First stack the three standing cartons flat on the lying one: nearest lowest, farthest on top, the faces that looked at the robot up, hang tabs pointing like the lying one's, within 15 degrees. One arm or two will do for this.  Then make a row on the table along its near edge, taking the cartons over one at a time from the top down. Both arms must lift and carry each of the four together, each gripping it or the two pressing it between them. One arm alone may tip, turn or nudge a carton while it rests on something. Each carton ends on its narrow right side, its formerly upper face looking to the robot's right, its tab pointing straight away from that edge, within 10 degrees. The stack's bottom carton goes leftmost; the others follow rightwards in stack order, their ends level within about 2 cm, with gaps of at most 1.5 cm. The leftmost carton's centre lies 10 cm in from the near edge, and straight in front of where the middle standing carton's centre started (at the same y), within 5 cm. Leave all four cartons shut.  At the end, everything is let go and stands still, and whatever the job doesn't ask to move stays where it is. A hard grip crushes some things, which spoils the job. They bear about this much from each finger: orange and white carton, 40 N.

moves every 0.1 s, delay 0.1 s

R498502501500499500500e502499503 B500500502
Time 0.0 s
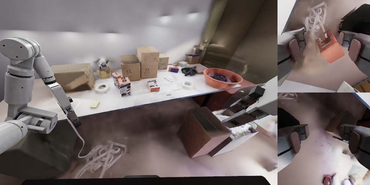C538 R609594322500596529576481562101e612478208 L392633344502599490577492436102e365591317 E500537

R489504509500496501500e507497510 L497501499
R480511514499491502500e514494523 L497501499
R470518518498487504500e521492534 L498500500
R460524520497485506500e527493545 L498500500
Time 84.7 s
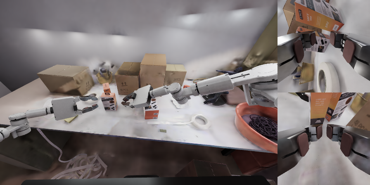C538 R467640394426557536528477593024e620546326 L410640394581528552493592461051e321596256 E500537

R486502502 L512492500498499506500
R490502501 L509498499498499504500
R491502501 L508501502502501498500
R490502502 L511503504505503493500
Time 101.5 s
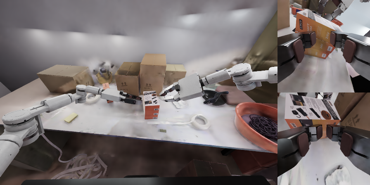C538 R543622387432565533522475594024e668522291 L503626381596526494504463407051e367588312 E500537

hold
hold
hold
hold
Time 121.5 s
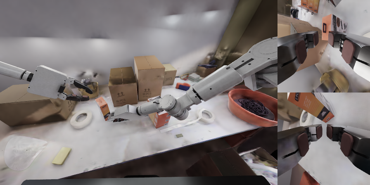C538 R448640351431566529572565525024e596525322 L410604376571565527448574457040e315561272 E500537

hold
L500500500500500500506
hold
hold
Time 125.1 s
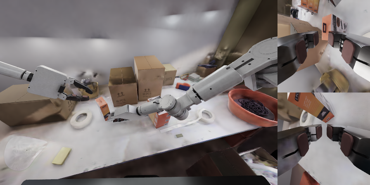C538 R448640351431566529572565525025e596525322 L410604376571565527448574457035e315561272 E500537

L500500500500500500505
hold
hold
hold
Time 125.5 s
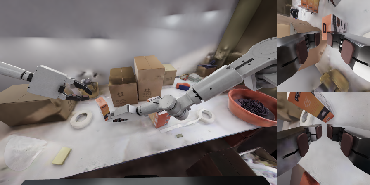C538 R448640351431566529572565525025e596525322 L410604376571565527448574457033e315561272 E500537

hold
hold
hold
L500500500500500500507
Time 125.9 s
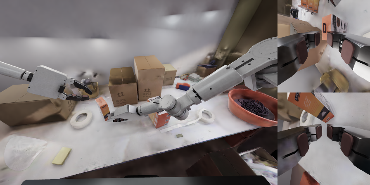C538 R448640351431566529572565525025e596525322 L410604376571565527448574457036e315561272 E500537

hold
hold
L500500500500500500510
hold
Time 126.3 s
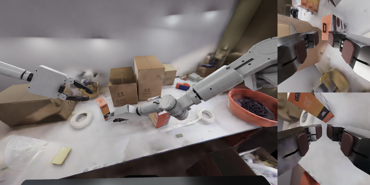C538 R448640351431566529572565525025e596525322 L410604376571565527448574457037e315561272 E500537

hold
L500500500500500500510
hold
hold
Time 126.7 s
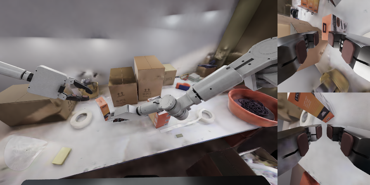C538 R448640351431566529572565525025e596525322 L410604376571565527448574457034e315561272 E500537

L500500500500500500505
hold
hold
hold
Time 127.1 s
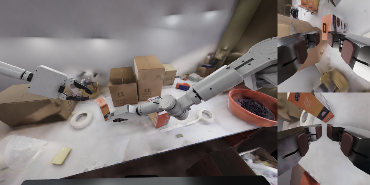C538 R448640351431566529572565525025e596525322 L410604376571565527448574457032e315561272 E500537

L500500500500500500509
hold
hold
L500500500500500500507
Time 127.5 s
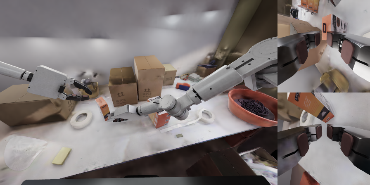C538 R448640351431566529572565525025e596525322 L410604376571565527448574457034e315561272 E500537

hold
hold
L500500500500500500506
hold
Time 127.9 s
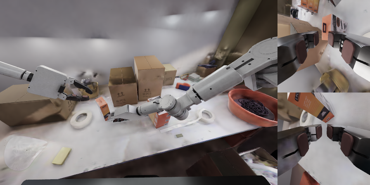C538 R448640351431566529572565525025e596525322 L410604376571565527448574457039e315561272 E500537

hold
hold
L500500500500500500506
hold
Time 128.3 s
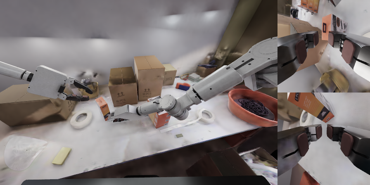C538 R448640351431566529572565525025e596525322 L410604376571565527448574457038e315561272 E500537

hold
L500500500500500500509
hold
hold
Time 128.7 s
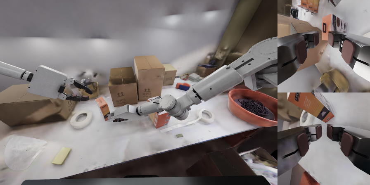C538 R448640351431566529572565525025e596525322 L410604376571565527448574457033e315561272 E500537

L500500500500500500508
hold
hold
L500500500500500500509
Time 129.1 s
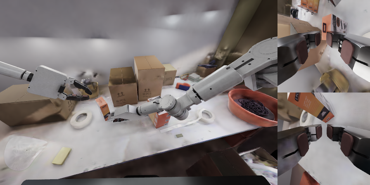C538 R448640351431566529572565525025e596525322 L410604376571565527448574457034e315561272 E500537

hold
hold
L500500500500500500505
hold
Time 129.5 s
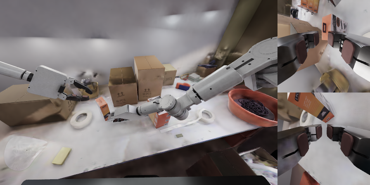C538 R448640351431566529572565525025e596525322 L410604376571565527448574457039e315561272 E500537

hold
hold
L500500500500500500508
hold
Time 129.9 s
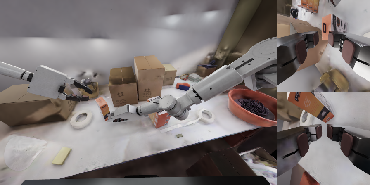C538 R448640351431566529572565525025e596525322 L410604376571565527448574457039e315561272 E500537

hold
L500500500500500500506
hold
hold
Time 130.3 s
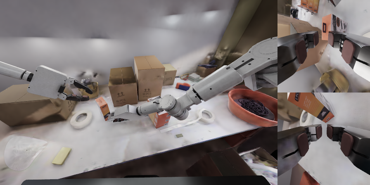C538 R448640351431566529572565525025e596525322 L410604376571565527448574457035e315561272 E500537

hold
hold
hold
hold
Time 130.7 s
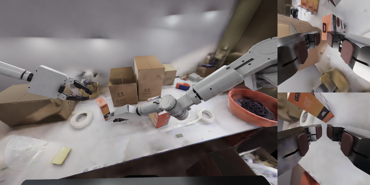C538 R448640351431566529572565525025e596525322 L410604376571565527448574457033e315561272 E500537

L500500500500500500505
hold
hold
L500500500500500500507
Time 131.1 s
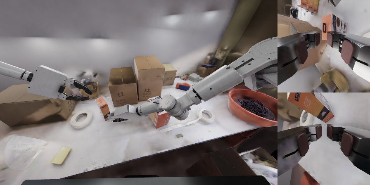C538 R448640351431566529572565525025e596525322 L410604376571565527448574457035e315561272 E500537

hold
hold
L500500500500500500506
hold
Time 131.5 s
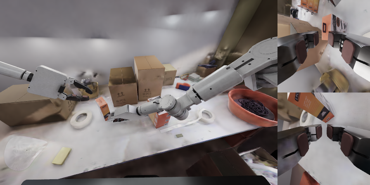C538 R448640351431566529572565525025e596525322 L410604376571565527448574457039e315561272 E500537

hold
hold
L500500500500500500506
hold
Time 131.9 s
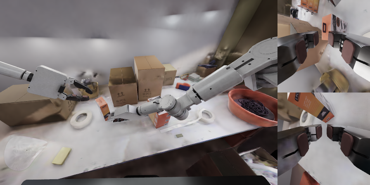C538 R448640351431566529572565525024e596525322 L410604376571565527448574457036e315561272 E500537

hold
L500500500500500500508
hold
hold
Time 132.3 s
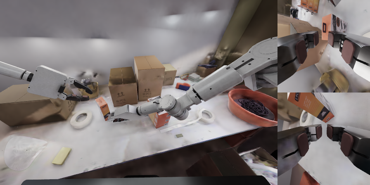C538 R448640351431566529572565525024e596525322 L410604376571565527448574457034e315561272 E500537

L500500500500500500505
hold
hold
hold
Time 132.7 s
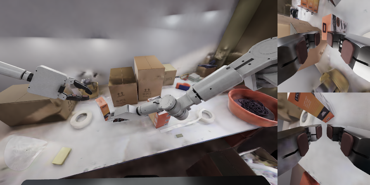C538 R448640351431566529572565525024e596525322 L410604376571565527448574457033e315561272 E500537

L500500500500500500505
L500500500
hold
L501500500500500500509
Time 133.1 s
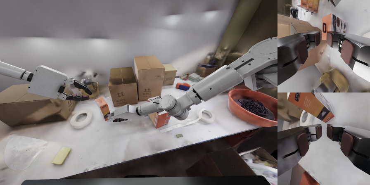C538 R448640351431566529572565525024e596525322 L410604376571565527448574457034e315561272 E500537

hold
hold
L500500500500501500510
hold
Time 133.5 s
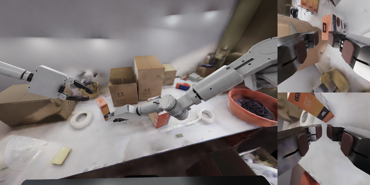C538 R448640351431566529572565525024e596525322 L410604376571565527448574457039e315561272 E500537

hold
L500500500500500500506
hold
hold
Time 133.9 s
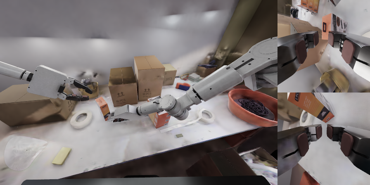C538 R448640351431566529572565525024e596525322 L410604376571565527448574457035e315561272 E500537

hold
L500500500500500500506
hold
hold
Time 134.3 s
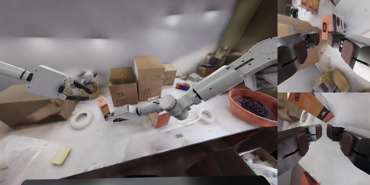C538 R448640351431566529572565525024e596525322 L410604376571565527448574457032e315561272 E500537

L500500500500500500509
hold
hold
L500500500500500500507
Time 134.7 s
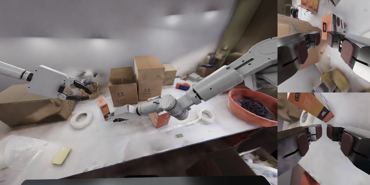C538 R448640351431566529572565525024e596525322 L410604376571565527448574457035e315561272 E500537

hold
hold
hold
hold
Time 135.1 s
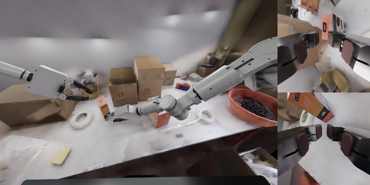C538 R448640351431566529572565525024e596525322 L410604376571565527448574457039e315561272 E500537

hold
hold
L500500500500500500508
hold
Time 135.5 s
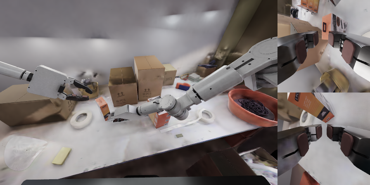C538 R448640351431566529572565525024e596525322 L410604376571565527448574457039e315561272 E500537

R499500502498500501500 L498504504
R498501503497499501500 L496508508499499500507
R498502504497499501500 L495510509
R498501504497499500500 L496509509499500501500
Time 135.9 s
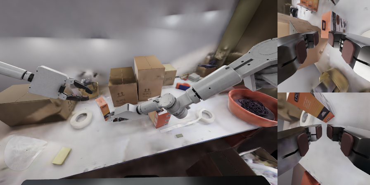C538 R447641352430566527571566524024e596525323 L409606378571565527448574457035e315562273 E500537

R498501504497499500500 L496510509499499502505
R498500505497499501500 L496510510
R498502503497498501500 L495510509
R498502505497498501500 L495510509499500501500
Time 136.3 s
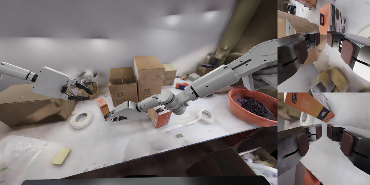C538 R446641353429567522570567523024e597526323 L407610382569567527448573456033e317562276 E500537

R497501505497499501500 L498510509499499502505
R497501504497499500500 L500510509
R497502504497499500500 L500511508499499501500
R497502504497499501500 L500512509499499501506
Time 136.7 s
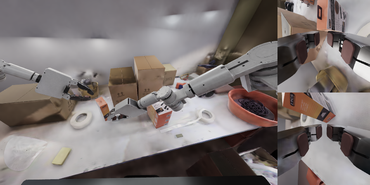C538 R445642355428567517569569520024e597528324 L406614386568568527447571454037e318562278 E500537

R498501505497498501500 L500511509
R498502504496498500500 L499511509499499501500
R498501504 L500507505499499501508
R498501503499499501500 L502508503
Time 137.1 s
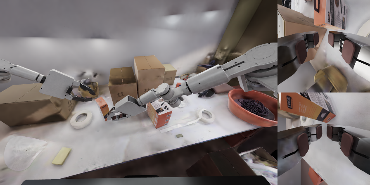C538 R444643356427567512568571519024e596529324 L406618389567569527446570453040e320562281 E500537

R498501502497499501500 L504511503
R497501502496499500500 L505513503500500501505
R498502505497499500500 L505513503
R497502504498499501500 L504513503
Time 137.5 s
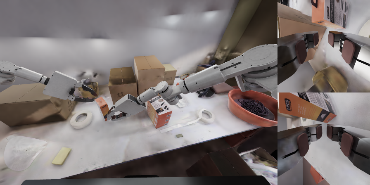C538 R443643357426567508568572517024e594530324 L407623391566570528446570452038e320563282 E500537

R497502504497499501500 L504514503
R498501503 L504511502500500500507
R498501503498499500500 L504512500500501499500
R498502503497499501500 L504513499500502498500
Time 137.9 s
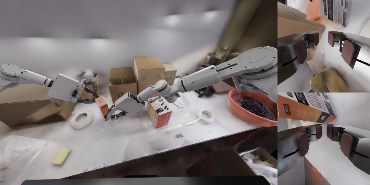C538 R442643358426567505567573515024e592532325 L409628392566570528446570453033e321565283 E500537

R498502504497499501500 L504515498501501498508
R498502503497499500500 L503515498501501498500
R497501503498499500500 L503515497500502497500
R498501503498499501500 L503514498501501497506
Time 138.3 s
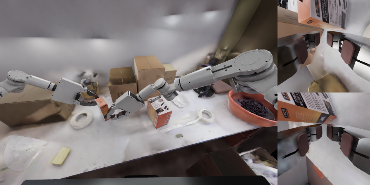C538 R441644360425567501566574513024e590534325 L411634391569568526447572455034e321569282 E500537

R498502503497499501500 L503514498
R498502503 L503512498500501499500
R496501504 L505506496
R495500506 L506501494500501499505
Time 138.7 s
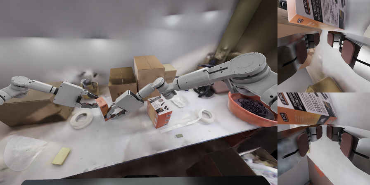C538 R440645361425566498565575512024e588536326 L412639391571566526448574457037e320572281 E500537

R495500505 L505500494
R496499505 L503500495
R496499506 L503500494500499500506
R497499505 L503499495
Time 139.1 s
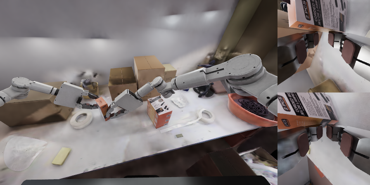C538 R439645363425566498565575512024e585537325 L414639389571565526448574458038e320572280 E500537

R499498502 L502498497
R500496501 L499497500500500501507
R500492500 L500493500
R500489501 L500489500
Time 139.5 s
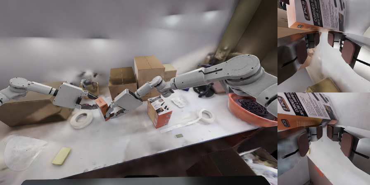C538 R438644363425566497565575511024e584537325 L413639388571565527448574457036e319572278 E500537

R500488501 L500488500
R500487501 L501487500
R500492501 L501492500
R500498501 L500498500
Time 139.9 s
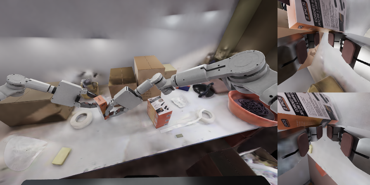C538 R438640363425566497566575511024e584534324 L414634388570566527448574457037e319570279 E500537

hold
hold
R505497500501498500500 L504498498497500499500
R511495501503496500500 L508495496495499499500
R513494502505496500500 L509494497494499500500
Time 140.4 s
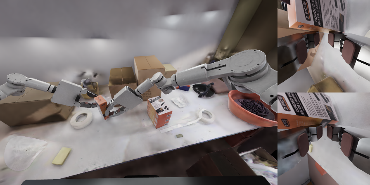C538 R439639363425566496565575514024e585533324 L415633388571566526449573454037e319570280 E500537

R513494502505497499500 L509494497494499500500
R513493502504497499500 L510494497494498499500
R509496502503497500500 L506496498496499499500
R509496502503497500500 L506496497496499500500
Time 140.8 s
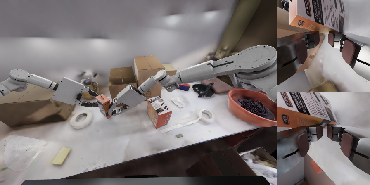C538 R445637363426567497565573522024e590530324 L418631387571567522451569448037e322567284 E500537

R511494502504497500500 L509496496495498500500
R513493502505497500500 L510494496494498499500
R514494502505496500500 L510495496494498499500
R513494502504496500500 L511495496494498499500
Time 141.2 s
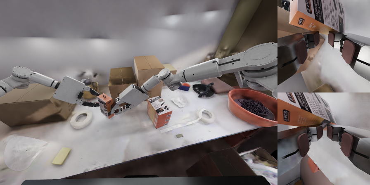C538 R450635364426567497563571530024e594529324 L422629385571568518453565441037e323566287 E500537

R508496502502498500500 L507496498496499499500
R508496502503498500500 L507496498496499499500
R511495502505497500500 L509495496495498499500
R513493502505497501500 L510494496494498499500
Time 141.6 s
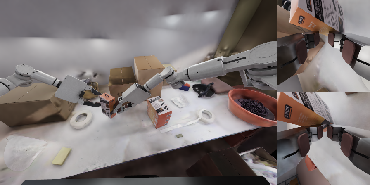C538 R454633364426567497562570536024e598528323 L425628384572568515455561435037e325564289 E500537

R513493502505496501500 L510495496494498499500
R513494503504496500500 L511495496494498499500
R513494503504497500500 L511495496494497499500
R513493502505497500500 L511494496494497499500
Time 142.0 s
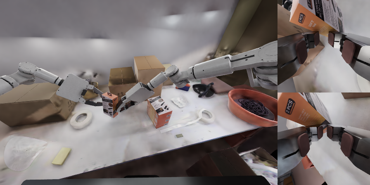C538 R459631365426567497559567544024e603526323 L429626382572568511459556428037e327563292 E500537

R513493502505496501500 L511494496494498499500
R512493502505496501500 L512495496494498499500
R512494502504497500500 L511495496494498499500
R512494502504497500500 L511495496494497499500
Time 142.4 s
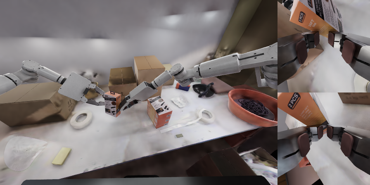C538 R465628366426567498556564553024e609525322 L434624381573568508462550422037e330561295 E500537

R512493503505497501500 L512494496494497499500
R513493502505496501500 L511494495493497499500
R513493501505496501500 L512494496493497499500
R511494502504497501500 L511495497494498499500
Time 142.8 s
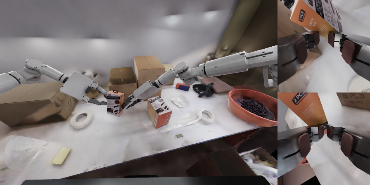C538 R470626366425566498552561560023e614524321 L438621379574567505467542415037e332560297 E500537

R512494502504497501500 L510495496494498499500
R512494502505497501500 L512495496493497499500
R512494502505497501500 L512495496493497499500
R513493502505497501500 L512495496493497499500
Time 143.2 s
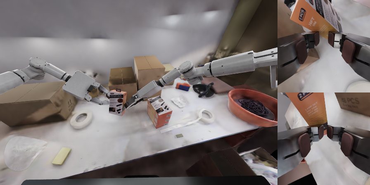C538 R475623367424565499548557567023e620524320 L443619377575566501472534410037e335559300 E500537

R511494502504497500500 L511495497494497499500
R511494502504497501500 L512495496494497499500
R511493502505497501500 L512495496493497498500
R513493502505497501500 L512494496493497498500
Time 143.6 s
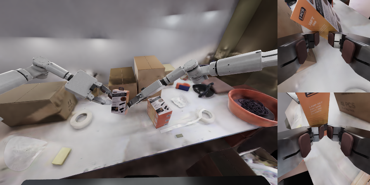C538 R480621368423564500544553573023e625524319 L448617376576565499477525406037e337558302 E500537

R511494501504497501500 L511496497494498499500
R511494501504497501500 L512495496494498499500
R512494502505497501500 L513495496493497499500
R512493502505497502500 L513495496492497498500
